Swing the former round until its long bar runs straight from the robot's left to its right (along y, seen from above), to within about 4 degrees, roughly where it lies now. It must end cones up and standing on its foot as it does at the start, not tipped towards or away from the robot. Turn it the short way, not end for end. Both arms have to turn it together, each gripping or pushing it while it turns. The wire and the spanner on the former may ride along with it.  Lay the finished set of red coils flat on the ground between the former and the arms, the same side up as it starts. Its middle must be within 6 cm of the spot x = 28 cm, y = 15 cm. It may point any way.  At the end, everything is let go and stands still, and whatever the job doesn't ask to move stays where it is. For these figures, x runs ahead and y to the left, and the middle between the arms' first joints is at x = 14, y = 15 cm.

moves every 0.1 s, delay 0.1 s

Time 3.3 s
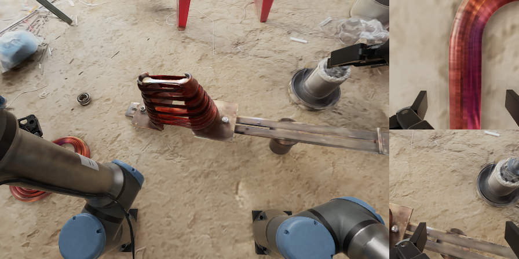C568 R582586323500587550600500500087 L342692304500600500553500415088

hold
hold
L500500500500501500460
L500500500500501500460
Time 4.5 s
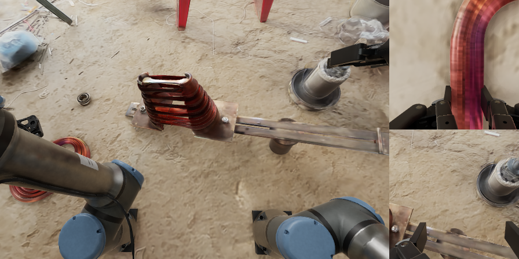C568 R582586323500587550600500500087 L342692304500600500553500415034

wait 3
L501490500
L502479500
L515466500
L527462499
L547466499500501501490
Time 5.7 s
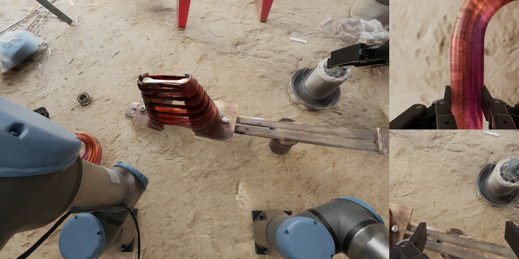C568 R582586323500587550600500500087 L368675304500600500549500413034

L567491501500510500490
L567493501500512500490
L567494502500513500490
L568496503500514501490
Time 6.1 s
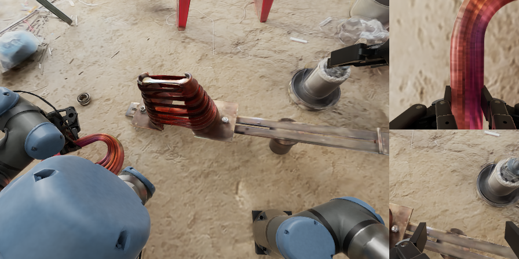C568 R582586323500587550600500500087 L393672304500600500536500407034

L567496502500515500490
L568497501500516500490
L567497501500517500490
L568498500500517500490
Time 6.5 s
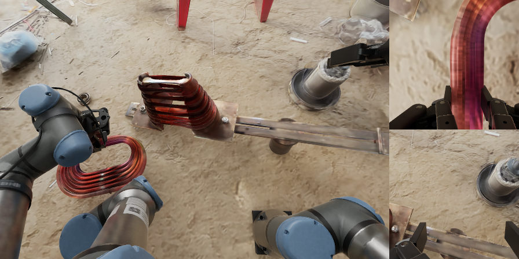C568 R582586323500587550600500500087 L417671305500600500517500402034

L568498498500516500490
L568500495500514500490
L568501493500512500490
L566502489500507500490
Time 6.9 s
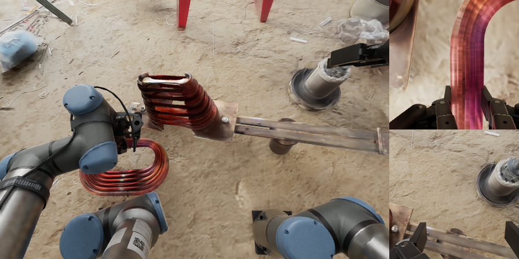C568 R582586323500587550600500500087 L441671304500600499499499400034

L565503486
L564506481501496500490
L563509478501491500490
L561515474500484500490
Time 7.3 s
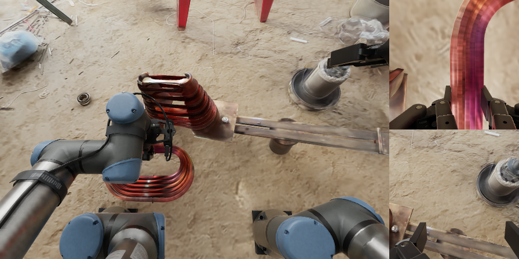C568 R582586323500587550600500500087 L465672297500600500501500400034

L559519473500481500490
L551526474500480500490
L544530476500480500490
L529530483500485500490
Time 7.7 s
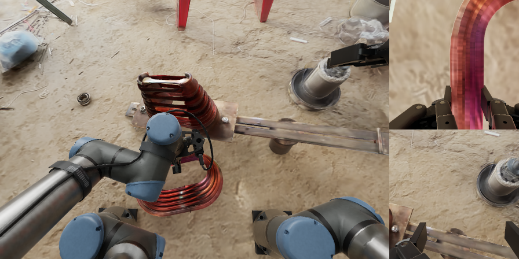C568 R582586323500587550600500500087 L484681288500600500525500403034

L520527488500489500490
L509520494500495500490
L505515497
L501509499
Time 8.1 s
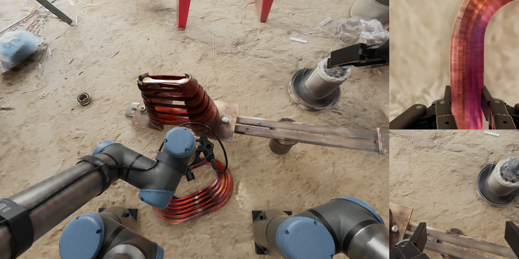C568 R582586323500587550600500500087 L489689285500600500535500406034

L501508499
L501505499
L501502500
hold
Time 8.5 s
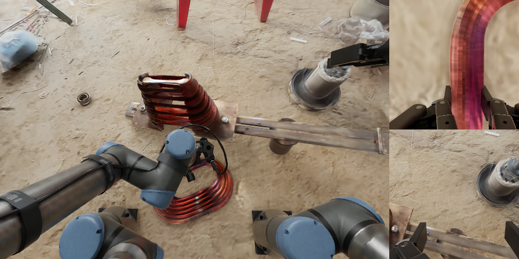C568 R582586323500587550600500500087 L489691285500600500535500406034

hold
R502502499499498500500 L500500500500500500540
R504504497498495500500 L500499500500500500540
R506507495497492500500 L500489500500500500540
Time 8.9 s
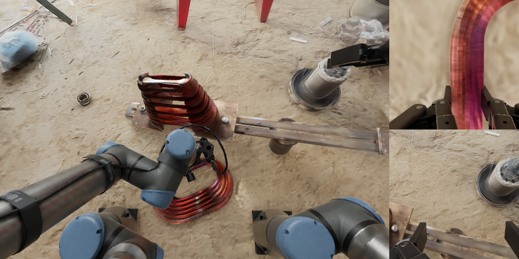C568 R583586322499587549600500502087 L489691285500600500535500406044

R507509495496490500500 L500478500500500500540
R510512493495487500500 L492463502501496500531
R512514492494485499500 L483455503500492500519
R514514490494483499500 L461458508500480500506
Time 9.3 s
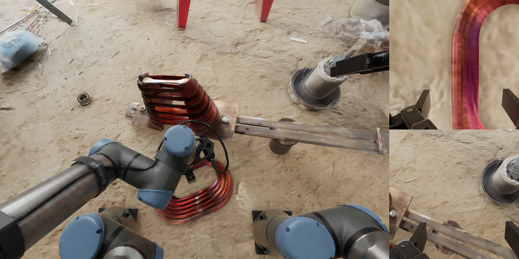C568 R586590320492590543598500517087 L487680285500600500539500408087

R514515490493483498500 L446467511500471500500
R515516490493482498500 L435480515500462501500
R514517490493482497500 L436485516499461502500
R514517490493482497500 L439491518497459502500
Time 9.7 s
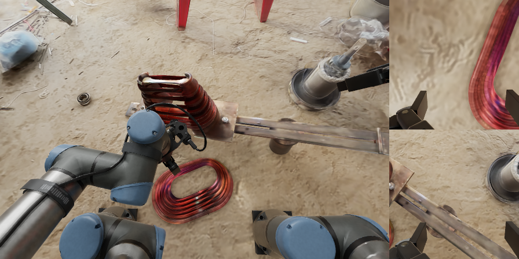C568 R591596316486593533592500539087 L466670290499600499572500431088

R514517490494482497500 L443493519497459502500
R515517490494482497500 L448495522498459501500
R515518490494482496500 L452496523498459501500
R515519490494482495500 L457497524498459501500
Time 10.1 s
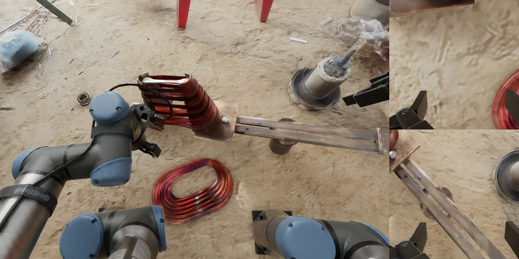C568 R596603312484596522581500558087 L447668297499600496597500475088

R515519490494482495500 L461497525497459500500
R516520490495482495500 L465498527498459500500
R515521489495482495500 L468498529498459499500
R515522489495482495500 L474499532498459499500
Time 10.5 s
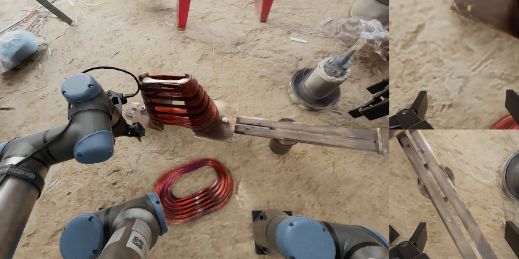C568 R602610309487598512566500575087 L434667307502600493596500527088

R515523489495482494500 L477500535498459499500
R516525490496482494500 L483501539498459499500
R516526490496482494500 L486502542498459499500
R515529490497482494500 L493504549498459498500
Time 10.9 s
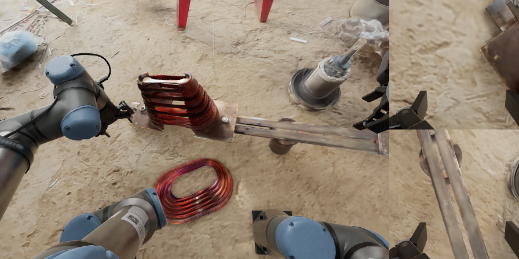C568 R607618305492600504547500588087 L427667320507599493571500571088

R515531490497483493500 L497508555498459498500
R513532492498485494500 L503513559499466497500
R510530494498488495500 L505516560499473498500
R506527496499492498500 L504517550500484499500
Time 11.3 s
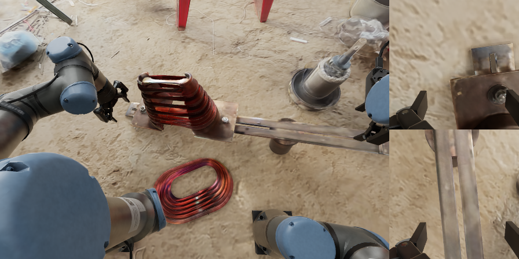C568 R612629302499600500529500596087 L426671341513599496533500594088

R503523497499496499500 L502516540499491500500
R501513499 L501511519
R500506500 L501505509
hold
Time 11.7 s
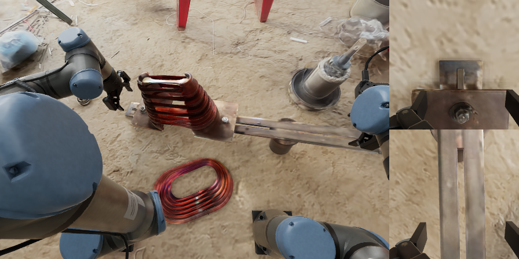C568 R613635301500600500526501597087 L427675351513599496526501597088

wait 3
R501511499 L502511498
R501521498 L503521497
R501533498 L505533495
R501537499 L505537497
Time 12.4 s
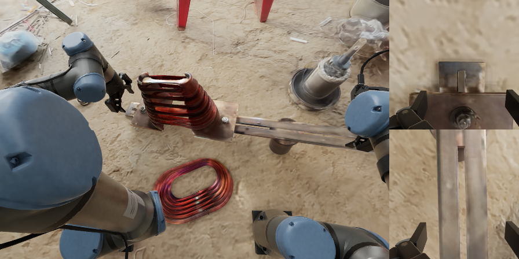C568 R613641301500600500526500597087 L428681350513599496526500597088

R501533500 L505534497
R501525500 L504526498
R500516500 L503517498
R500513499 L502514499
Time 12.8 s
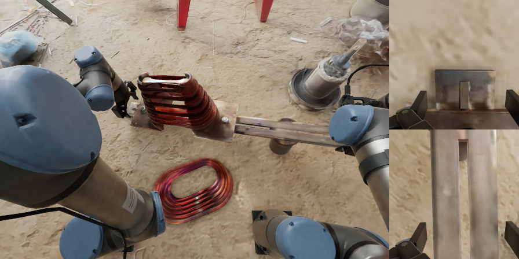C568 R613651301500600499526501597087 L429691349513599496526500597088

R500507500 L501508499
R500503500 L501504499
hold
hold
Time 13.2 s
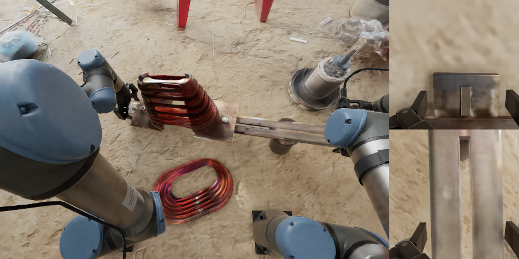C568 R613653301500600499526501597087 L430693349513599496526501597088

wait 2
R500500500501500500460 L499500500501500500494
R500500500501500500460 L499500499501500500494
R500500500500500500460 L499500499500500500494
R500500500500500500460
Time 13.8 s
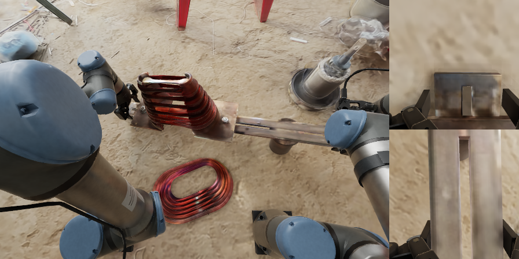C568 R613653301500600500526500597073 L430693349513599497526500597081

R500500500500500500460 L499499499
R500500500500500500460
R500498500
R500497500
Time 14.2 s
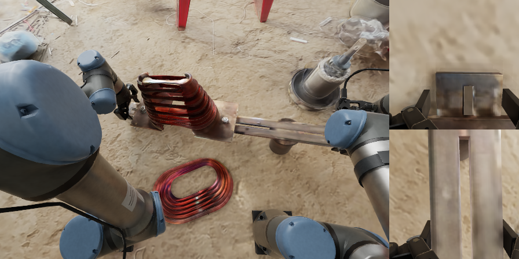C568 R613653301500600500526500597073 L430693349513599496526500597081

R501496501 L499500498
R501494504501499500490 L499500496500499500500
R502495506501498499490 L498500494
R502496507 L498500493500498500500
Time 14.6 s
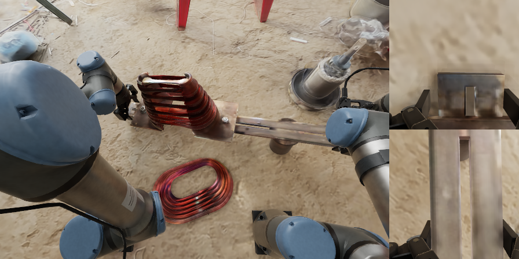C568 R613652301500600500525500597073 L429693348513599496525500597082

R503498509500497499490 L498500491500497500500
R502497511501497500490 L498500490500497500500
R502497512501496500490 L498500489500497500500
R502497511501497500490 L498500489500497500500
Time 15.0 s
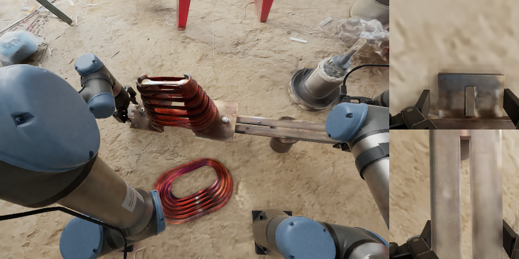C568 R614652304500600499522501598073 L428693345513599497522500598082

R503497512501497500490 L498500489500497500500
R503497512501497500490 L498500489499497500500
R502497512501497500490 L498501489499497500500
R502497512501497500490 L498501488499496500500
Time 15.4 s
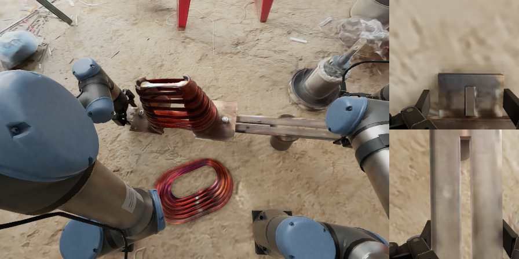C568 R615652307500600499518501598073 L428692342513599498518500598082

R502497512501497500490 L498501488500497499500
R502497513501497500490 L499500488500497499500
R502497512501497500490 L499500489500497500500
R502497512 L499501489499497500500
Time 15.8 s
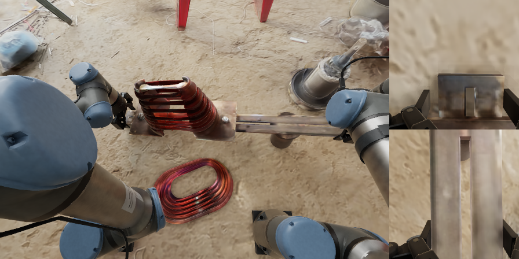C568 R615652311500600499514501599073 L427692338514599499515499599082

R501497512501497500490 L499501489499497500500
R501497512501497500490 L499501488499497500500
R501497512501496500490 L500500487500497500500
R501497512501497500490 L499500488500497500500
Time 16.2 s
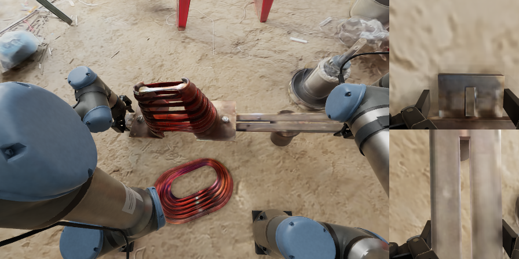C568 R616651314500600499511501599073 L427693334514599499511500599082

R501497512501497500490 L499500489500497500500
R501498512501497500490 L499501490499497500500
R501497513501497499490 L500501488499497500500
R501497513501497499490 L500501488499497500500
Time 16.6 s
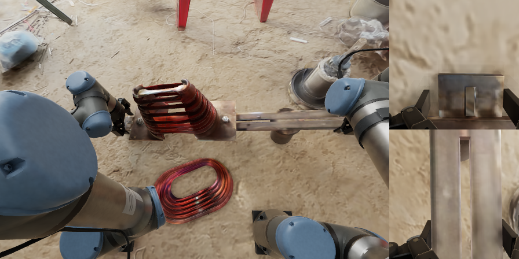C568 R616651318500600499507501600073 L426693331514599499507500600082

R501497512501497500490 L500500488500496500500
R501497512501497500490 L500501488500497500500
R501498511501497500490 L500501489500497500500
R501499510 L501501491
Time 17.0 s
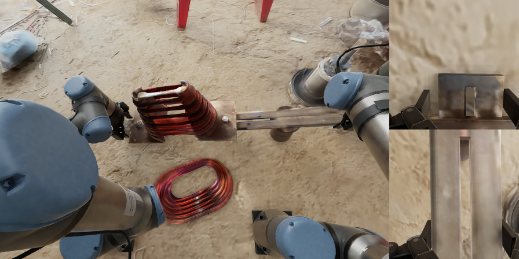C568 R616651321500600499503501600073 L426693327514599500504499600082

R501500508501498500490 L501500493499498499500
R500500507 L501500494
R500499505 L500501495
R500499503 L500501497
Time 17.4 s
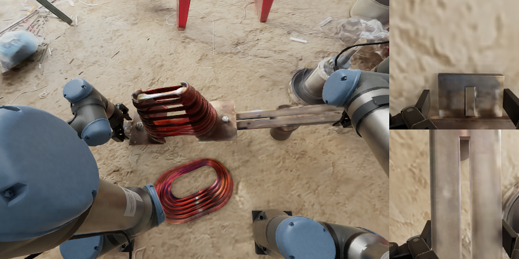C568 R616652323500600499502501600073 L426692326514599500502500600082

R500498503 L501501498
R500498503 L501501498
R500498502 L501501498
R500499502 L501501498
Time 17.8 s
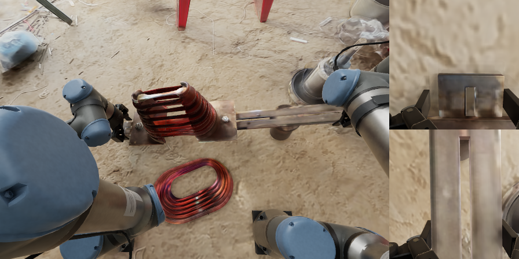C568 R616652323500600500502500600073 L426692326514599500502499600082

L501501498
L501501498
L501501498
L501501498
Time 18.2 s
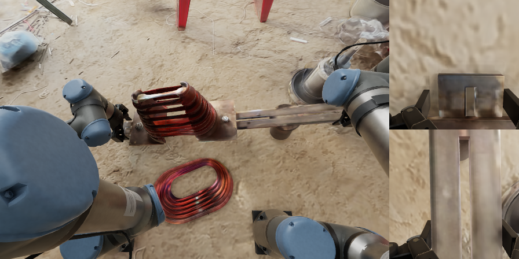C568 R616651323500600500502500600073 L426692326514599500502499600082

R500499500500500500515 L501500498499500500506
R500499500500500500515 L501500498499500500506
R500495499499500500515 L500496498499500500506
R500493498499500500510 L499492500
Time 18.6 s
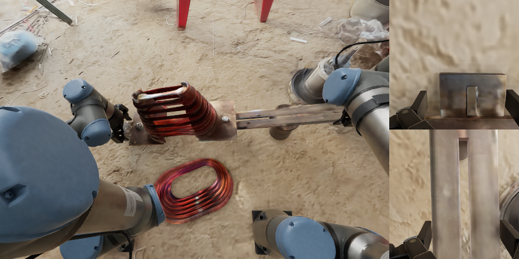C568 R616651324500600501502499600088 L426692325514599499502500600088

R500478498 L495476500
R500465498 L492463500
R500451498 L489449501
R500449498 L489447501
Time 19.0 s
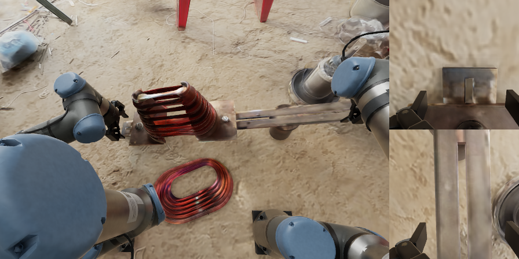C568 R616639324500600500502500600088 L424681325514599499502500600088

R499455499 L490453501
R499464498 L491462500
R499481498 L495479499
R500493498 L498491500
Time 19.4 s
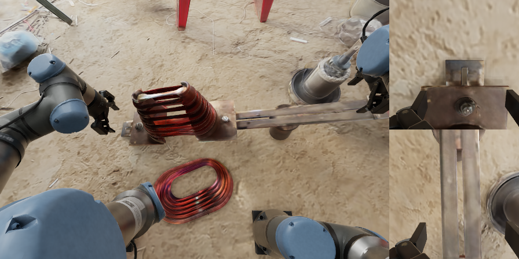C568 R616625324500600501502499600088 L421666325514599500502500600088

R500502499
R500502499
R500502499
R500502498
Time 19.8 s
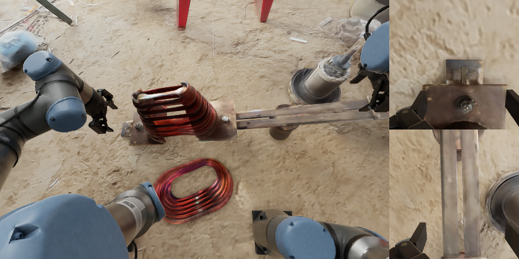C568 R616625324500600501502499600088 L421666325514599499502500600088

R500502498
hold
hold
hold
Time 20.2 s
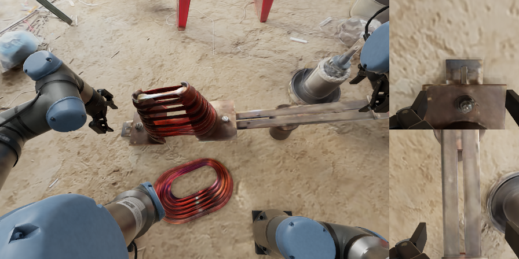C568 R616625323500600500502500600088 L421666325514599499502500600088

hold
hold
hold
hold
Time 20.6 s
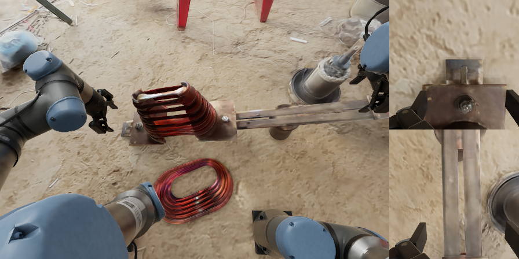C568 R616625323500600500502500600088 L421666325514599499502500600088

done
